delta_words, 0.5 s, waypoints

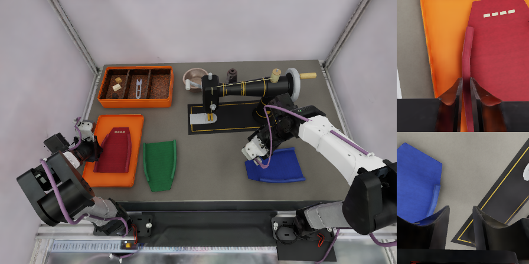R 182 744 365, -49 87 3, -59 -35 73, 33. L -435 830 395, 12 65 75, 99 0 -15, 11. Camera 858, -3 87 49, 100 4 0

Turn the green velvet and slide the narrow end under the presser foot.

R left 88 down 16 near 21 ccw 11 close 1 L right 8 up 31 near 10 tipnear 3 ccw 1 tipright 2 open 17
